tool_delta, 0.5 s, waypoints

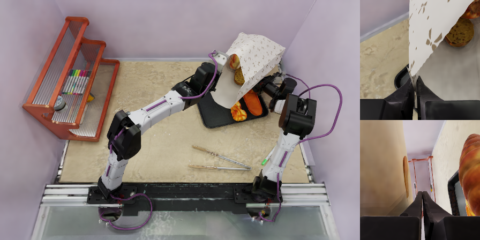R 338 859 682, -62 10 78, 0 99 -12, 0. L 143 731 595, 45 35 82, 86 6 -50, 4. Camera 977, 0 88 47, 100 0 0

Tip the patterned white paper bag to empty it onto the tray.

R554499480521513481500 L470515579470528504496
